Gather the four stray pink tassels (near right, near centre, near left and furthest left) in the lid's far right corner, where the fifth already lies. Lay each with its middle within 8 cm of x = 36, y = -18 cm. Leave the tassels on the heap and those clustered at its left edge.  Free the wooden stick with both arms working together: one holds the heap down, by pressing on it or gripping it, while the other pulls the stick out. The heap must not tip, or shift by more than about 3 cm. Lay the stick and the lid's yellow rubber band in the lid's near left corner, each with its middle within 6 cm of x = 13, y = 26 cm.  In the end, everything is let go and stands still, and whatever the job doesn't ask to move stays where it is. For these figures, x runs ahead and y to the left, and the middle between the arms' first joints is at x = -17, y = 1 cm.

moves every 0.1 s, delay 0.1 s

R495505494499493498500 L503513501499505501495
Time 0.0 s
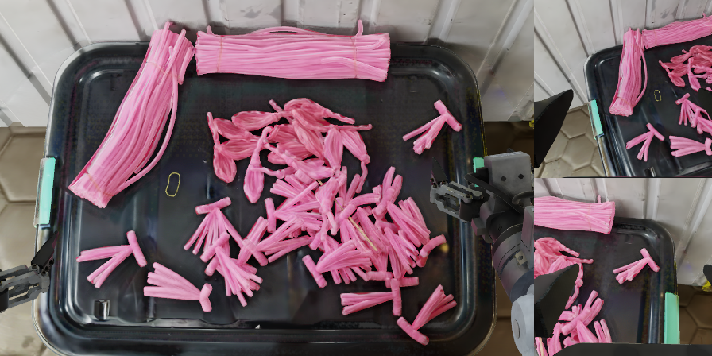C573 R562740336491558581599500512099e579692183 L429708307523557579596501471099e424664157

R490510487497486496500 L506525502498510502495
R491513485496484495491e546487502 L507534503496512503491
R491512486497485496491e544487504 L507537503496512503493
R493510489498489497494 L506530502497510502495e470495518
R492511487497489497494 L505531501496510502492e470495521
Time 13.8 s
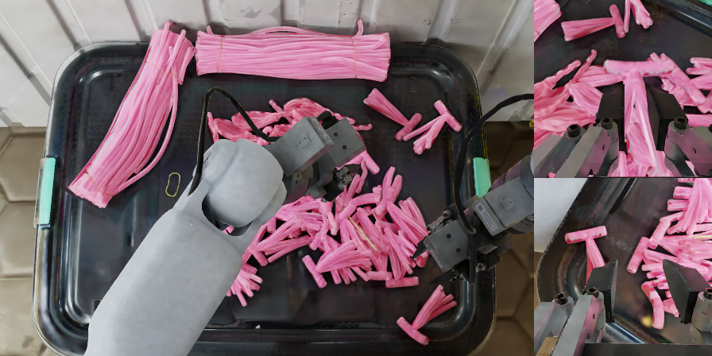C573 R549767296459589478448497586041e628671246 L533768342554577535554500416019e444706237

R501500486500493500500e507490505 L522502504
R501502488500494500500e506489507 L522502503
R502503488500493500500 L527503506500498501490
R500504485500492500500 L539500505
R500502491500495500500 L523501503
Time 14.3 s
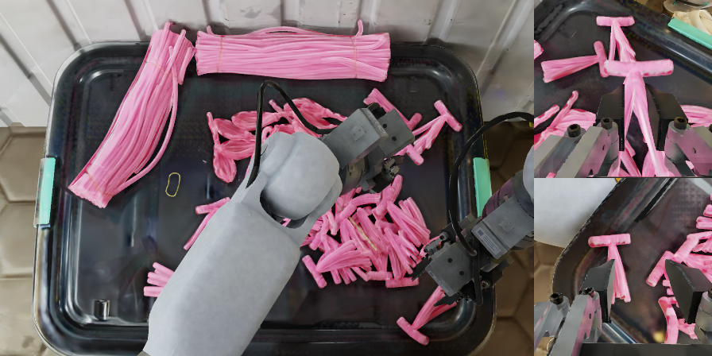C573 R550768289462589473437497578043e630669248 L549767345554576536555500417019e458707240

R500503492499495500500 L519505504500499502490
R500505491500494500500e502494508 L529506505499498501490
R500506490500495500500e502493508 L535507505499499502490
R502503493499497500500 L519505505500499503490
R501506496 L513516503500499503490
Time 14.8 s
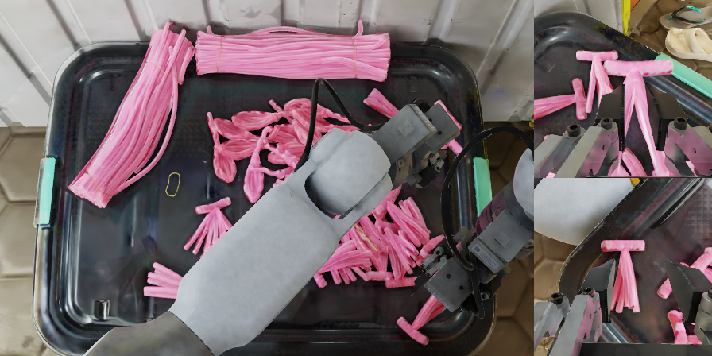C573 R550770284465589469431498572043e630667250 L563769347555575538557500418019e459704252

R500509497 L514524502e498488532
R500509495 L511524503
R500507495 L501523504
R500506497e501497504 L500520502
R499505497e501496505 L501516500
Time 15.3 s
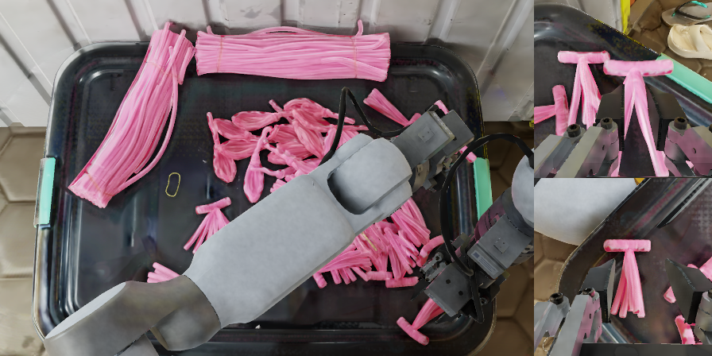C573 R550773283465588469431498572043e630668250 L568778348553576538558500419019e458700263

R501503498 L500512501
R502503498 L501510501
R501502499 L501507501
R501502498 L500506501
R501502498 L501506501e499495510
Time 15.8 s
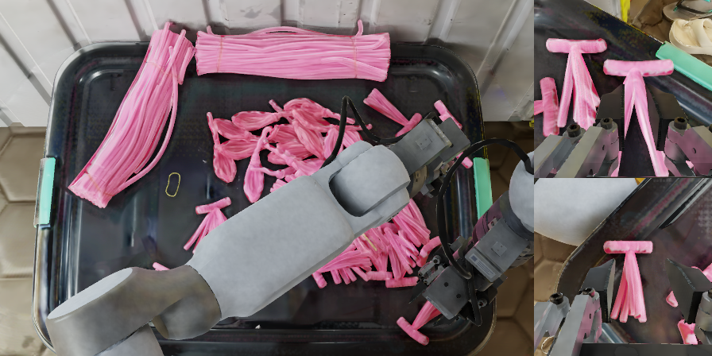C573 R550775283465588469430498572043e630667251 L568784348553576538558500419019e458698267

R501502498 L501506502e499494511
R500503498 L498506503
R500503498 L497506502
R499501498 L499503501500500500515
R500500498 L500501501500500500515e499497505
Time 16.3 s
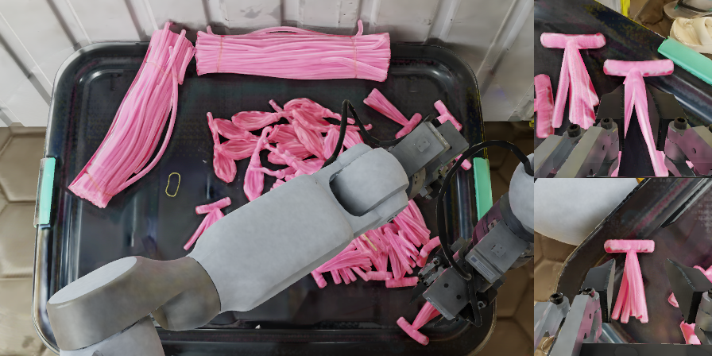C573 R550776283465588469431498572043e630668251 L568786348553576538558500419020e458697269

L501500501500500500513e499497505
L499500502
L498501502
hold
hold
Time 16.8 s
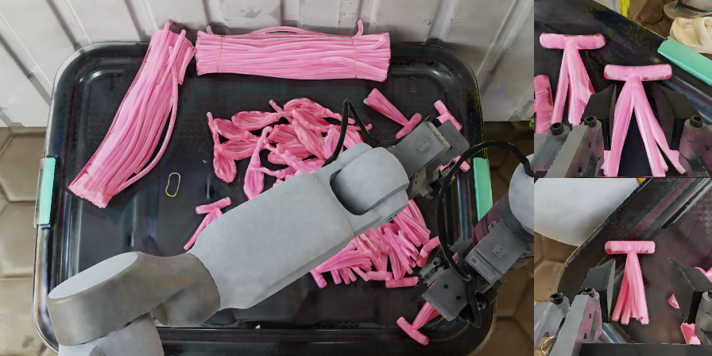C573 R550776282465588469430498572043e630668251 L568786348553576538558500418033e458696270

hold
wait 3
R502510499500499500492 L500485500
R504520497500499500492 L500470500
R503522497500500500494 L499460498501502499500
R502518498 L494460494501503499500
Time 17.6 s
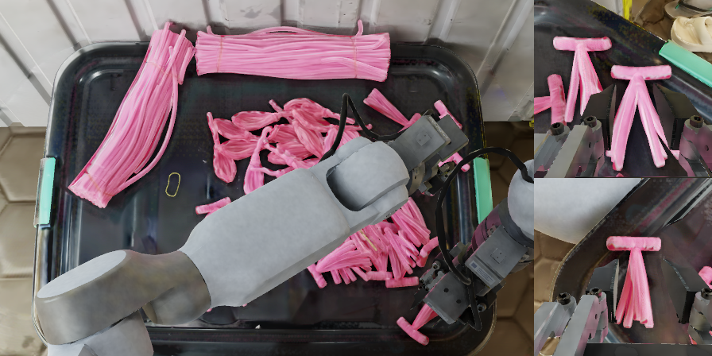C573 R551780282465588469430497571037e629669251 L567780348552577537558501418033e453695271

R501515500 L490465493500503499500e470490513
R500510500 L484475489500507499500e463484517
R500507500 L475486486502511500500
R500505501 L470495482501510500500
R500503500 L486495488500506499500
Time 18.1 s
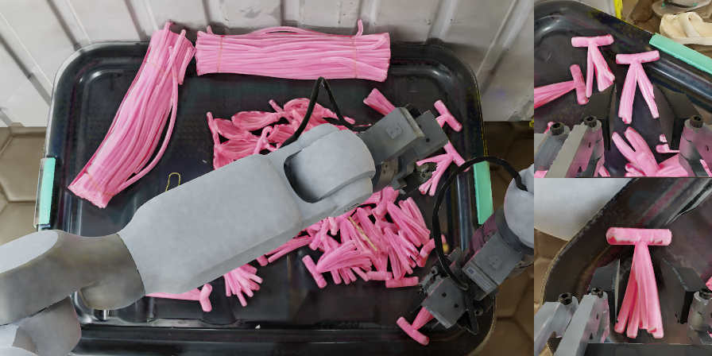C573 R552786281465588469430497571036e627671251 L556769343556577532549501413033e437690275

R499502500500500499465 L486495488500506499507e477484510
R499502500500500499465 L478496484500509500507e469479511
R501502499499500499476 L466500485501510501505
R501501500499500500488 L484497489501506500500
R501502500500500500488 L483498487500506500500
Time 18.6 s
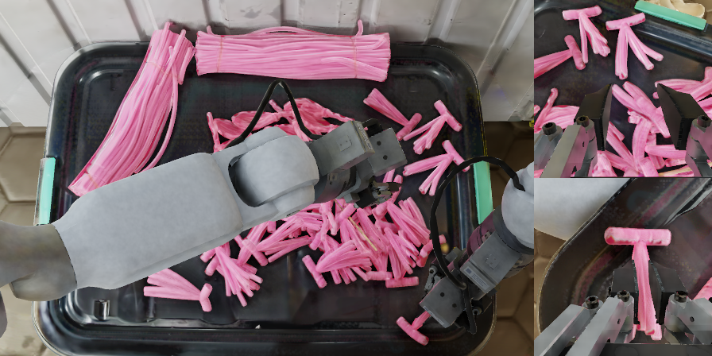C573 R551786282465588469430497571013e627672251 L544769336559577525538501407040e421683277

R501502500500501499488 L478497483500509500500e475482503
L466500485500509501500e470478502
L484498489500506500500
L484498488500506500505
L477497483500509499505
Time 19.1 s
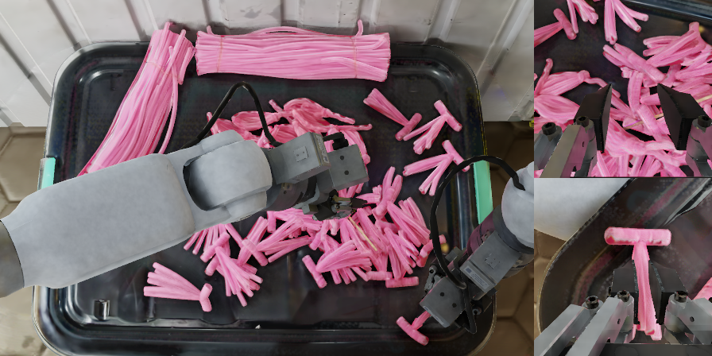C573 R551786282465588469430497571013e626672251 L533769329561577517526501403041e411676276

L466500484500509501500
L482499489500505500500
L485498488500506500500
L477499483500509500500
L467501484500509501500
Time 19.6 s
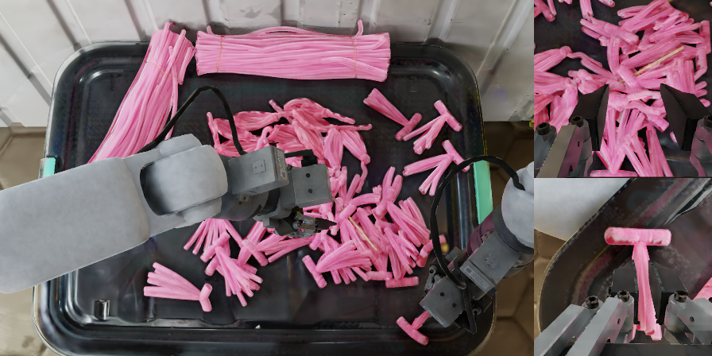C573 R551786282465588469430497571013e627671251 L521769322563577509513501401044e402669274

L481499489500505500500
R501491500 L483498489500506500506
R501481500 L477498484500509500506
R499474501 L467501484500509501500
R497482503 L481500489500505500500
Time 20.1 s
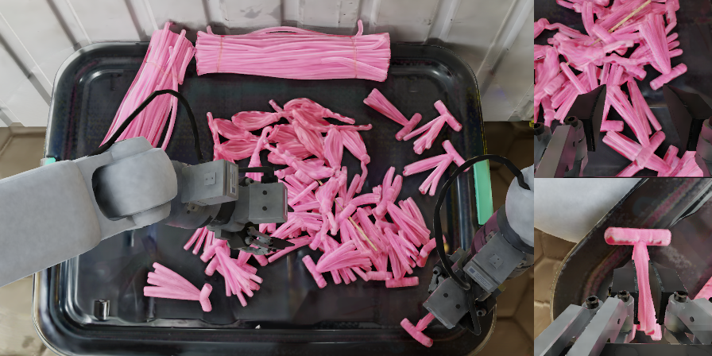C573 R552782281466589468430499571013e628670250 L507769314563578500499501400049e394663270

R498484503 L482499489500506500500e490496489
R499480502 L476499484500509500500e488494487
R499476504 L468501484500508500500
R498484503 L482500490500505500500
R498493502 L481500489500505501506
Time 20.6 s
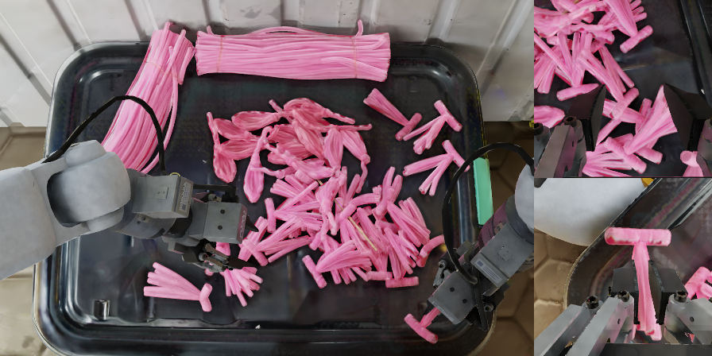C573 R552773281466589469430498571013e631666250 L495769307562578493487501401050e388658265

R499497501 L475499486500508500506
R499498501 L466501483499509501500
R500498502 L480501491500506501500
R500499502 L482504492500506500500
L480505488500508500500
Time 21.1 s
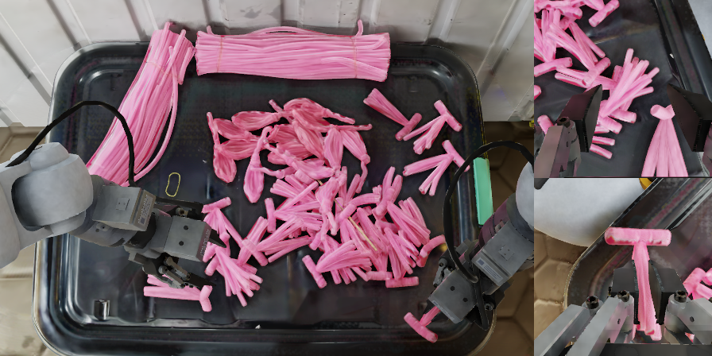C573 R552772281465589469430498571012e632665250 L484769301561578485475501403056e384654262

Re502495505 L474508490500507501500e496500491
Re502495505 L481506492500506500500e497502492
L488504495
L493507497
L496509498
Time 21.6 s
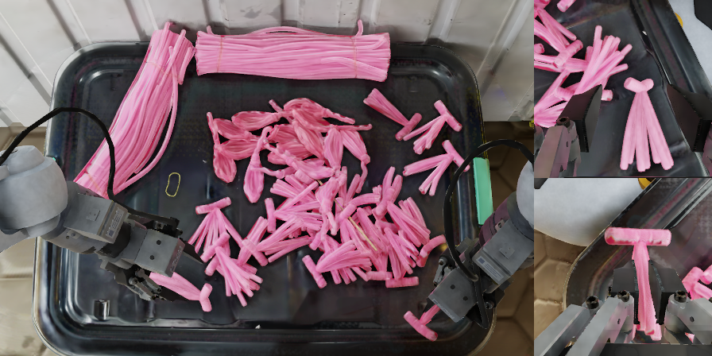C573 R552772282465588469430498571012e632664251 L475772296559578479466501406056e382654259

L498510497
L499508497
L499507497
L499506498
L499506498
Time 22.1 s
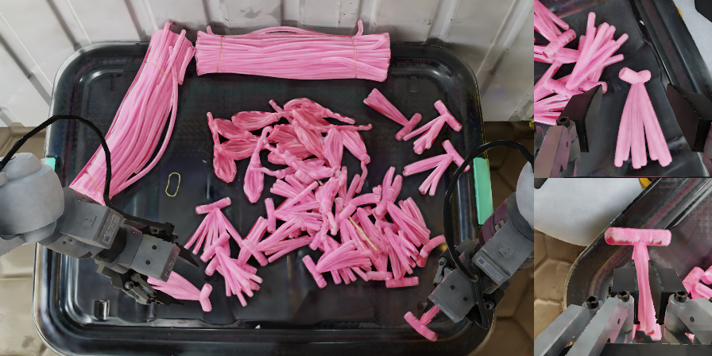C573 R552772282465589469430498571012e632664251 L473775295559578479466501406056e383655259

L499506498
L500505498
L501503499
L501501499
hold
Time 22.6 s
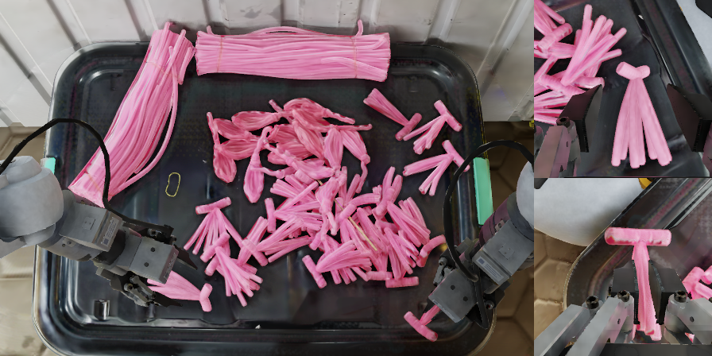C573 R552772282465589469430498571012e632664251 L473777295559578479466501406056e383656259

L501501499
L501501499
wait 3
R500493513
R501486526
R500488524
R500493525501503501490
R501495529500507501490
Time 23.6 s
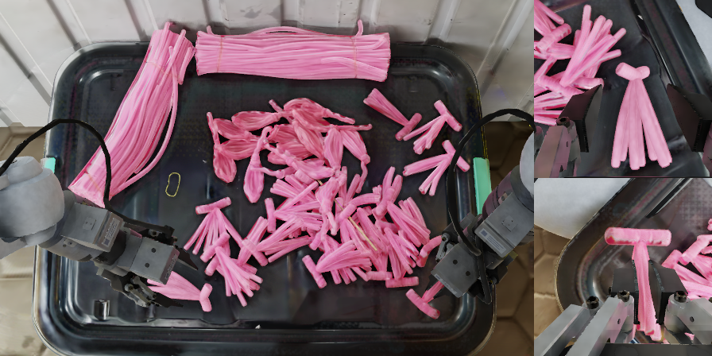C573 R552768289465589469431498572012e631664255 L473777295559578479466501406056e383656259

R502494538500509500490
R502497525500505499490e497496513
R501499525501506500490e497496513
R502500530500509500490
R503499537500511500490
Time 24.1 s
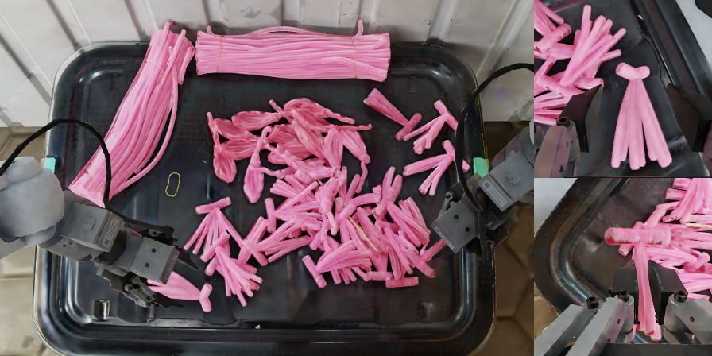C573 R552766304461588474441497581012e629663260 L473777295559578479466501406056e383656259

R501499525500507500490
R502500525500507500490
R501500531500509500490
R501498538500510500490
R501499525500507500490e494497513
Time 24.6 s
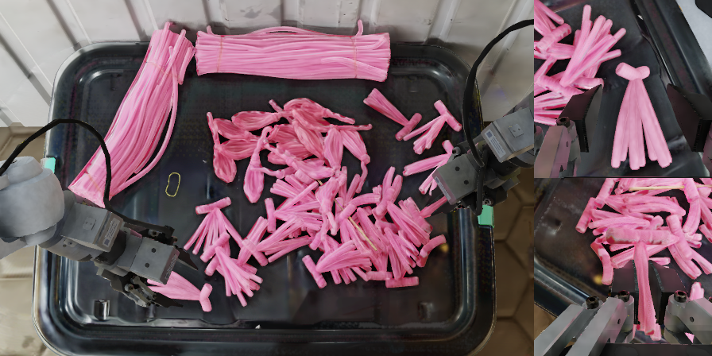C573 R552766320457588481455498589012e625665265 L473777295559578479466501406056e383656259

R501499525500507500490e494497513
R503500530500509499490
R502499537500511500490
R501499525500507500490
R502500525500507500490
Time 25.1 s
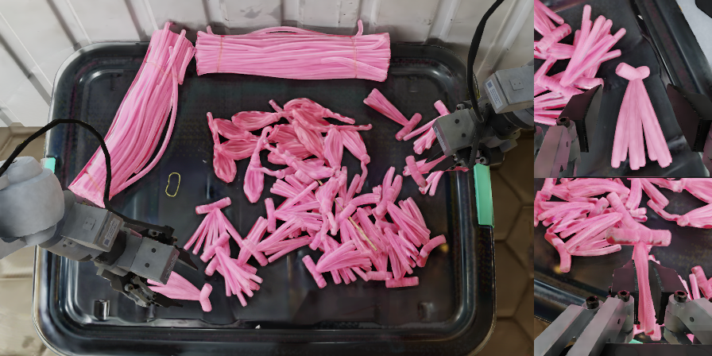C573 R553765335455588488469498595012e620665272 L473777295559578479466501406056e383656259

R501500532500509500490
R501498538500511500490
R501498526500507500490
R502501525500507500490
R501503531500510500490
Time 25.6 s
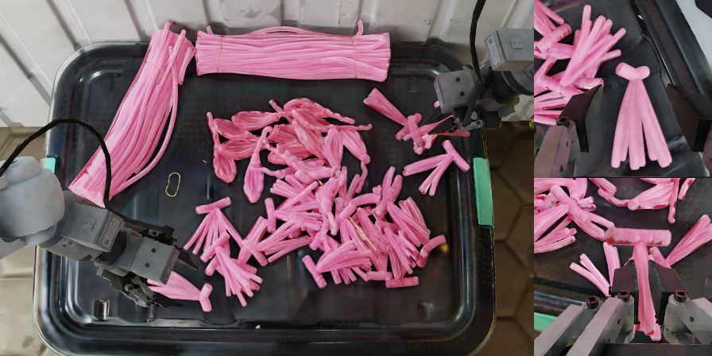C573 R553765350454589494483498599012e614666278 L473777295559578479466501406056e383656259

R501502537501512500490
R501501523500508500490
R501512517500505501490 L500509499
R501524520500505501490 L500518498
R501520515499504500490 L499515497500501501500
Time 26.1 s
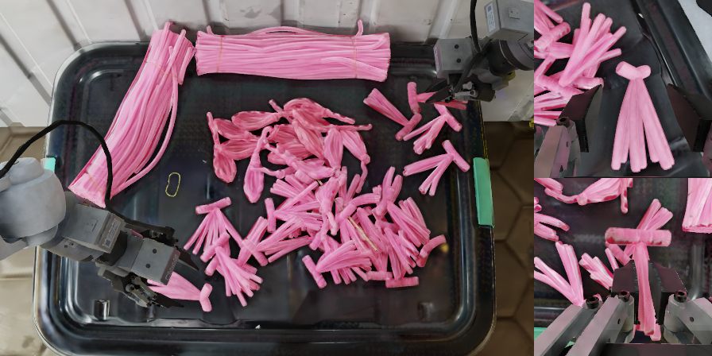C573 R553769363453588501497497600012e606667284 L473780295559578479465501406056e384657260

R503522507 L498515499
R503529503 L500518502
R500527499 L499516500
R502519498 L497510501
R503509500500501499514 L498504502500499500460
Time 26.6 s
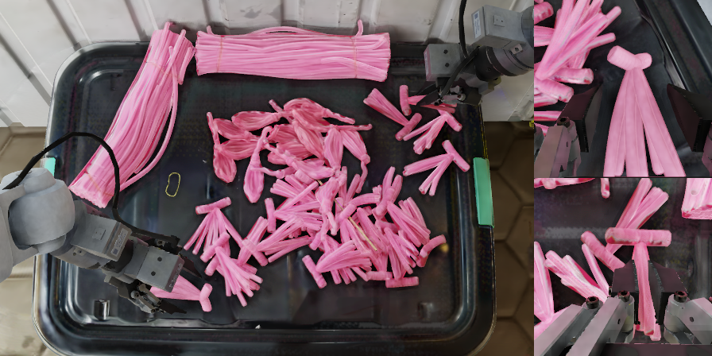C573 R553780367453588502500498600012e592669290 L473787294558578478464501407056e387661261

R501503499500500500514 L500501501500499500460
R499501499500499500512 L500500500500499500460
L501500500500500500474
R497500499 L501499500500500500475
R498500499 L500499500500500500475
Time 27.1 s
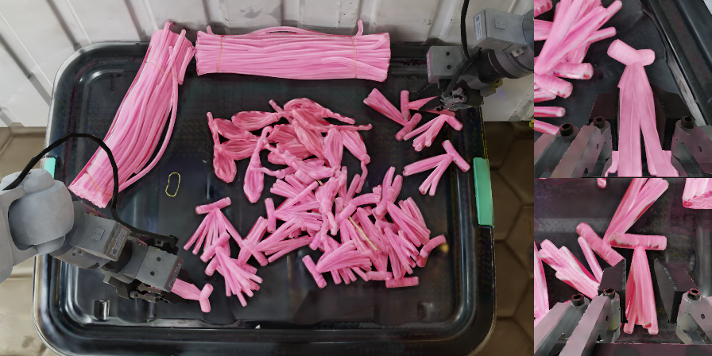C573 R554782367453588502501498600025e590669291 L473788294558579479465501406025e387661261

L500499500500500500475
R499486499 L500484501
R499472499 L500469501
R498460490501499502500 L502463502e485485487
R494457479501498504500 L504464500e487487487
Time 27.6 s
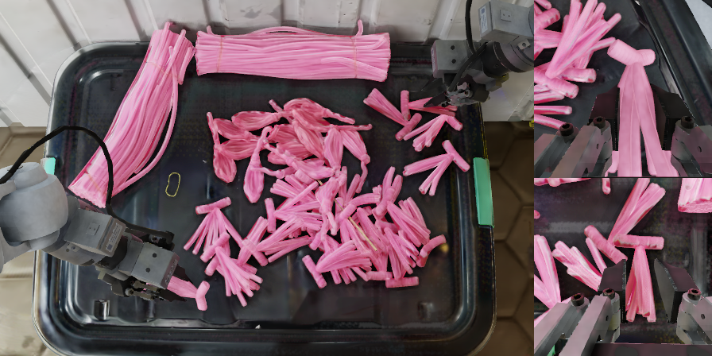C573 R555775366454589502501498600025e598668287 L472781294558579478465500406025e385658260

R494473468501496505506 L503479499
R493489465501495506506 L503492500
R494499462499496506500
R497500464499497506505
R497501464500497506505
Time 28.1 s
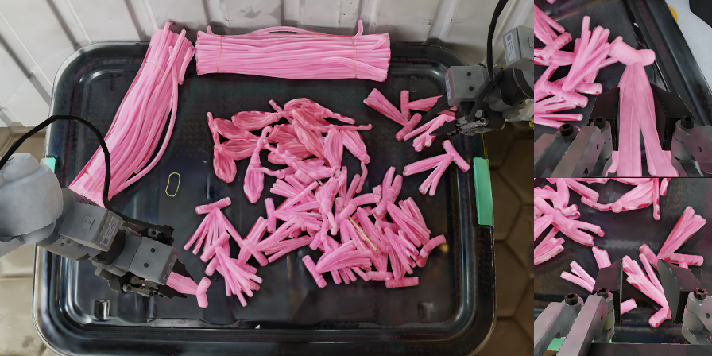C573 R554766350446584499496498600031e616668273 L473774294558579478465500406025e382655257

R498502464500497505500
R498502463500497505505
R497501464500497506500
R498502463500497505500
R499501465500498505505
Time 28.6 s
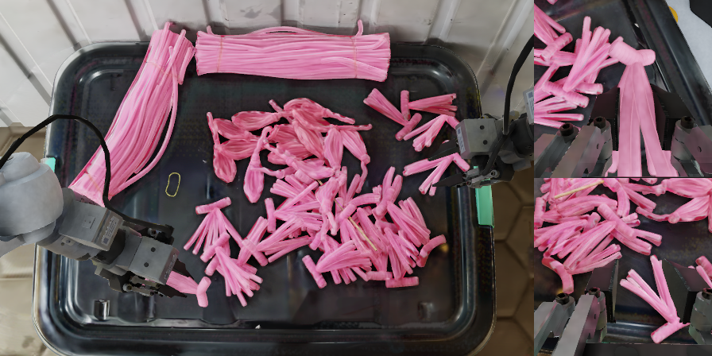C573 R554767331439579496491498600038e625668261 L473773294558579478465500406025e382655257

R498500469499498505500
R499501475499498504500
R498500480500498503500
R500500485
R499500488500499502500
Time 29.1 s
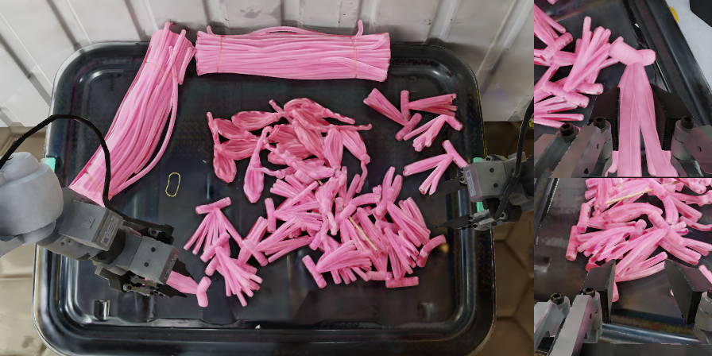C573 R554767318434575493487498599043e630666253 L473773294558579478465501406025e382655257

R499500490
R500501491
R500500493500500502500
R499499493
R501500494
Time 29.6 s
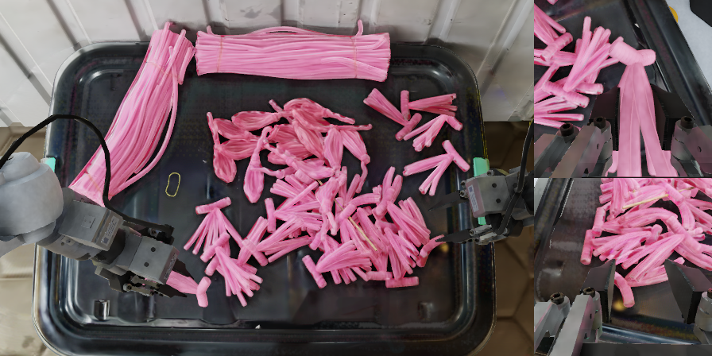C573 R553767313432573492486498599043e631666251 L473773294558579478465501406025e382655257

R501500495
R500500495500499501500
R500500497
hold
hold
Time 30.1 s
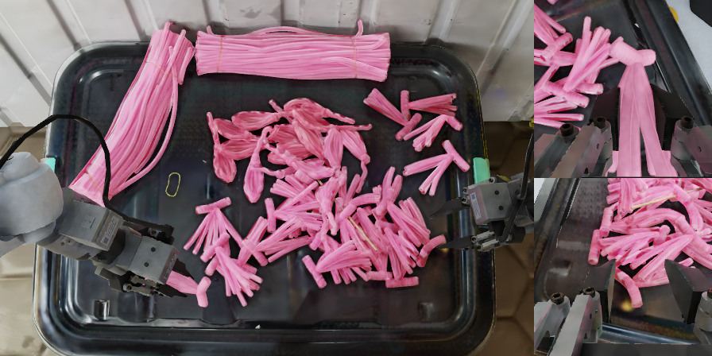C573 R554767311432572491485498599043e632665250 L473773294558579478465501406025e382655257

hold
L511494508
L522489517
L521489515
L519494516500496499490
L522497520500492500490
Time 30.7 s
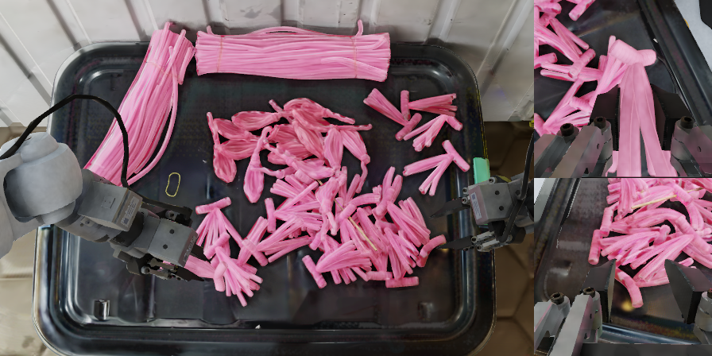C573 R554767311432572491485498599043e632665250 L480770300558578479466500406025e384656261

L528496526501491500490
L518498517500494500490
L518499518500494500490
L520501524500491500490
L527499527501490499490e513517504
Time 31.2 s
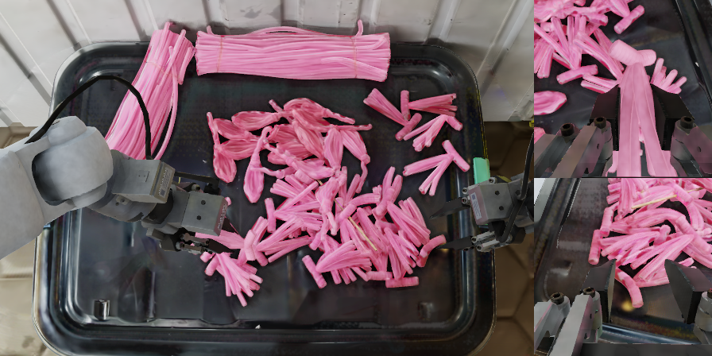C573 R554767311432572491485498599043e632665250 L491769311561578487479500402025e389660265

L516501518500493500490e509514501
L517502516500493500490
L521502523500490501490
L528500525500489500490
L518500517500493500490
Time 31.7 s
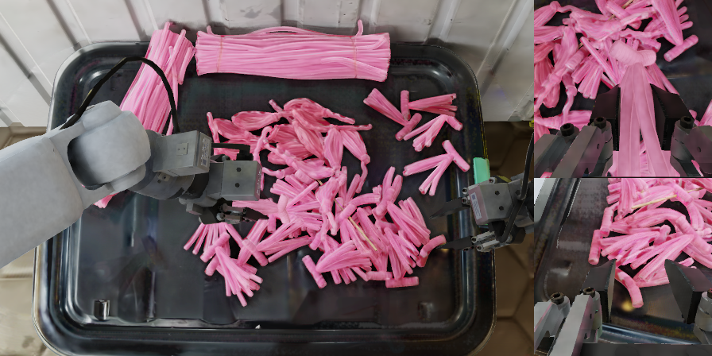C573 R554767311432572491485498599043e632665250 L502768323562578498496501400025e395667268

L517501516500493500490
L522502521500490500490
L529500522500489499490
L518501515500492500490
L518501515500493500490
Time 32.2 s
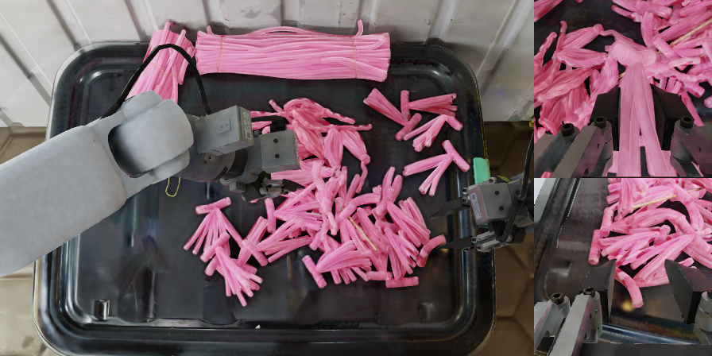C573 R554767311432572491485498599043e632665250 L513767334562578508512501401025e403672272

L524502519500492500490e522516504
L531500520500491500490e527518505
L519501514500493500490
L520501513500494500490
L524502517499492501490
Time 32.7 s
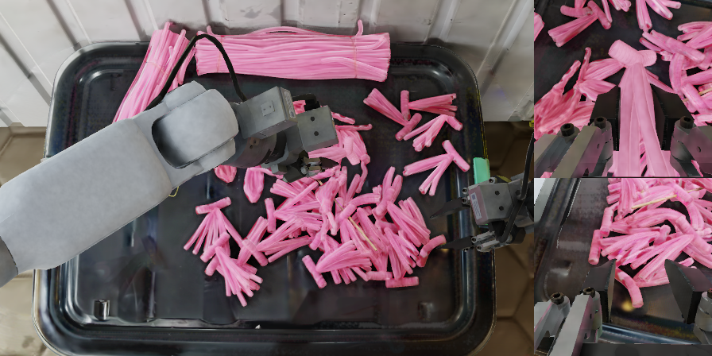C573 R554767311431572491485498599043e632665250 L524767343560578516525501403025e412679274

L533499517499492500490
L520501512500494500490
L520503511500494500490
L526503514500492501490
L535500514500491500490
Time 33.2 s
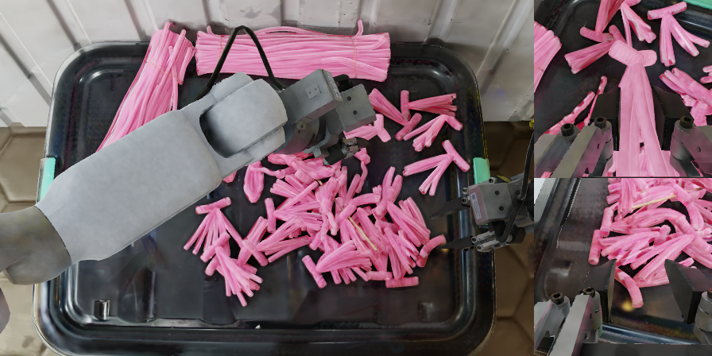C573 R554767311431572491485498599043e632665250 L537767351557578523537501407024e424683277

L521502510500494500490e520501508
L517511509499494500490e520500508
L520518515500492501490
L524518510500493500490
L512527506500496501490
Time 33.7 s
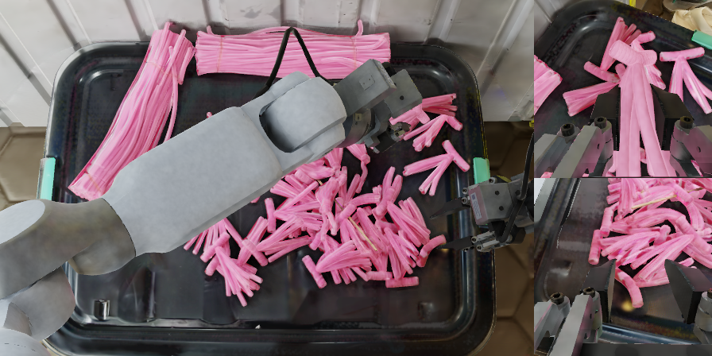C573 R554767311431572491485498599043e632665250 L551769357555578531548500412024e438686281

L503536505e518500504
L499532501e512497505
L495522502
L496510503500500500515
L499504500500500500515
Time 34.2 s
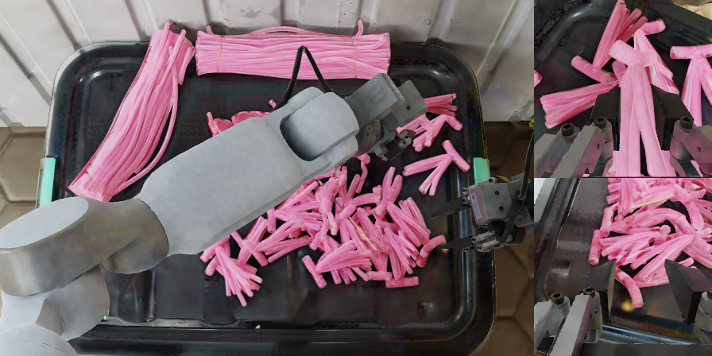C573 R554767311431572491485498599043e632665250 L553781359554578532551500414025e446687282

L499502500500500501512
hold
hold
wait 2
L500486500
L499471499
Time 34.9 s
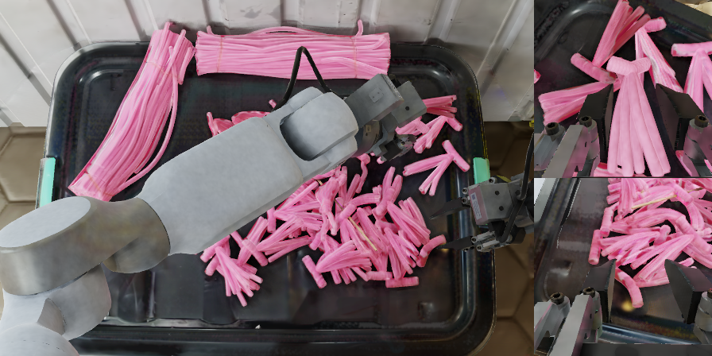C573 R554767311431572491485498599043e632665250 L553781359553579531550500414037e445687282

L501474502
L499477496499498499500
L492477489497495500500e481494501
L493480490495490500500e486497500
L496487490493487501500
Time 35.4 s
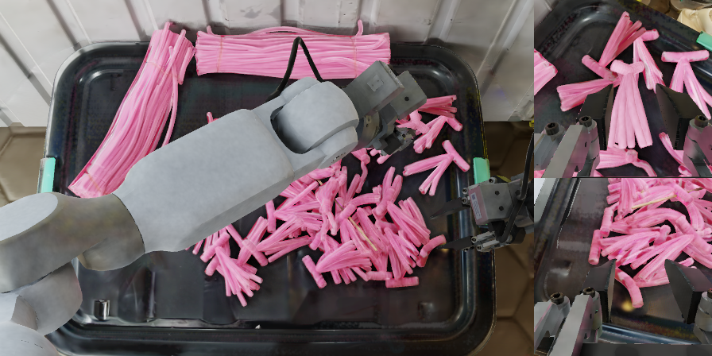C573 R554767311431572491485498599043e632665250 L550770357550580532556498417037e439685283

L496493488491485501500
L495494489492485501500e497487513
L491496490492485503495
L489498489492485503495
L492499487492485501495
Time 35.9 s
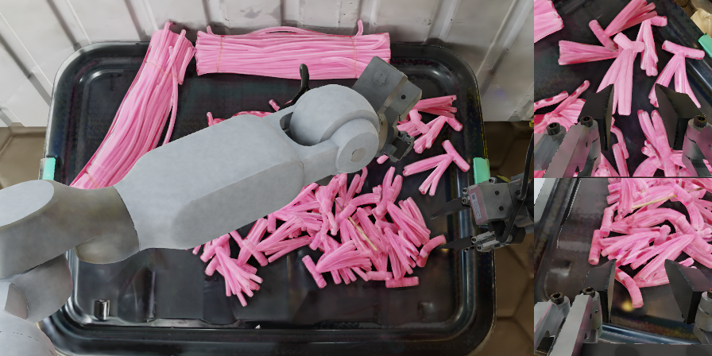C573 R554767311431572491485498599043e632665250 L545768351538587532578488438035e438683285

L492500485491485501500
L493500484491485501500e503503498
L494498486492485501500e503501500
L493498487492485502500
L494499486491484501500
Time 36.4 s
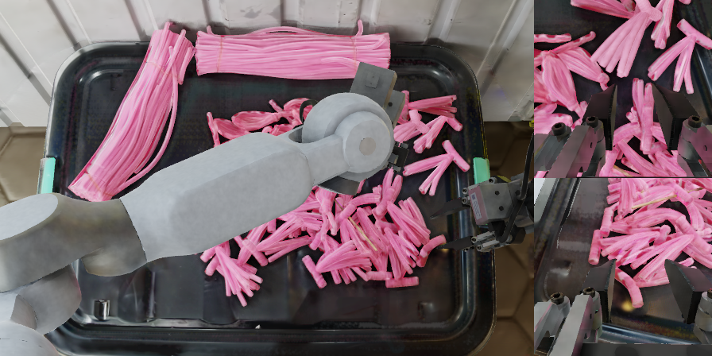C573 R554767311431572491485498599043e631666250 L539769344527592527592483466032e439685282

R489506498500500503482 L494500484491484501495e503500500
R479513496499499506482 L493500483491484501495e501496505
R474518494499499507469 L492498485492485502495
R477520495499499506478 L492500483491485502500
R486520497499500504482 L495499481491485501500e503499501
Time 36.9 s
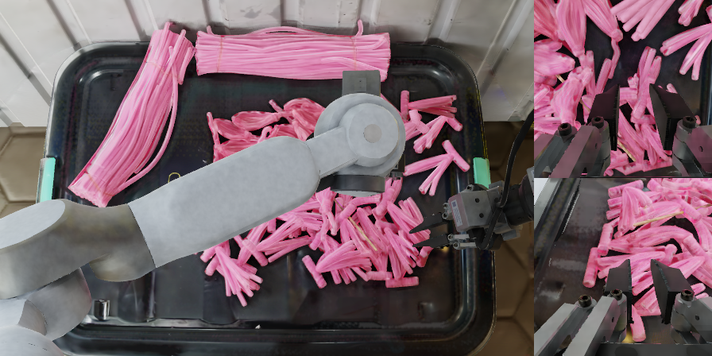C573 R545772309426566489483497599013e627671251 L535769335518597517598482498026e441687281

R494518499499501501494 L495499482491484501500e501497504
R501514500 L493499484491485503500
R501509500 L494500483491485502500
R501507500 L497502483491484501495
R501506500 L496504484491484502495e499494507
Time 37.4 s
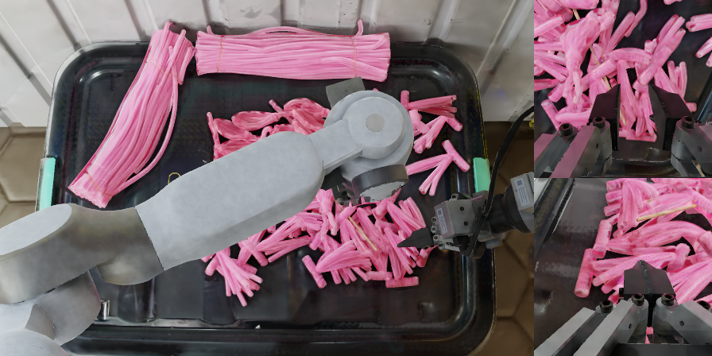C573 R542778309424564489484498599000e622676253 L532770325512599505595487529025e443688281

R501504500 L497507485491484502500e499491511
R501503500 L493509492493486503500
R501503500 L494509493495491502500
R501503500 L498508495497495500500
R501503500 L499508496497496500500e497489512
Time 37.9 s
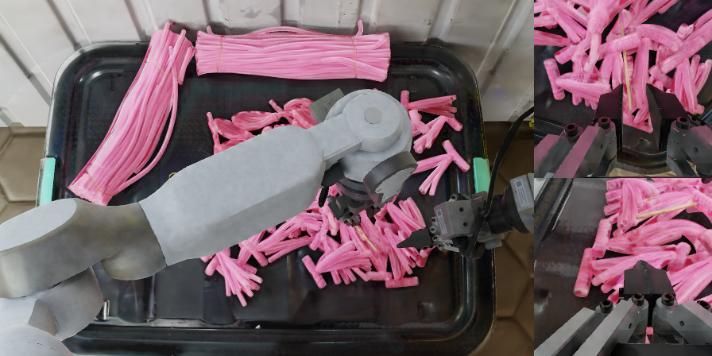C573 R542779309424564489484498599000e622676253 L530773318510599495586494551021e444687282

R501503500 L499508497497496500500e497485516
R501502500 L495507503499497502500
R501502500 L496507499499497501500
R501503500 L499506497499498501500e499492507
R501503500 L499506497498498500500e499490510
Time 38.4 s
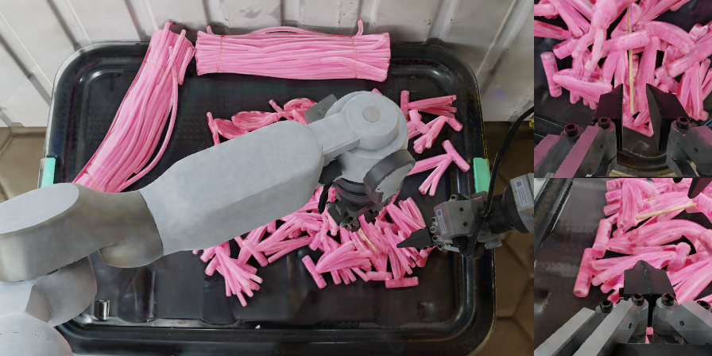C573 R542779309424564489484498599000e622676253 L531777316510599492583496556021e443684285

R501502500 L496505502499498501500
R501502500 L496504501
R501503500 L498502499
R501503500 L500500499
R501502500
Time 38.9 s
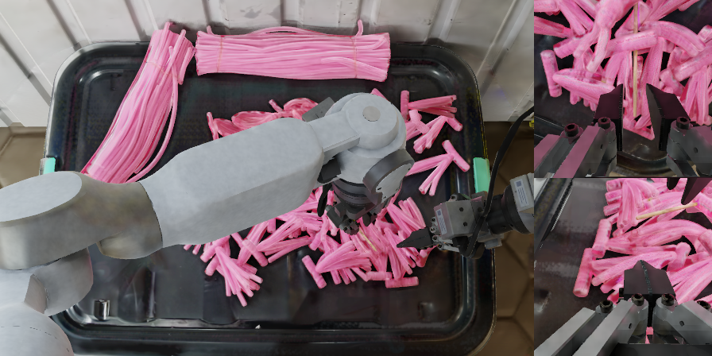C573 R542779309424564489484498599000e621676253 L530778316510599491582497558021e443681287

R502502500
R502503500
R501503500e497504498
R501502500
R502502500
R502503500
R502503500
R502502500
R502502500
R502502500
R502502500 L500503501500500500490
R502502500 L500506502500500500490
